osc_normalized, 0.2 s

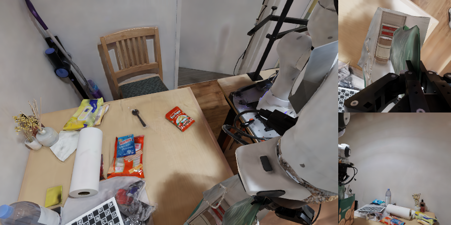R 463 392 370, -4 3 -100, -51 86 4, 10. Camera 674 429 788, -17 -61 -77, -96 27 0

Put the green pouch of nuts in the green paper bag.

[-0.007, 0.011, -0.124, 0.000, 0.000, 0.000, 1.00]
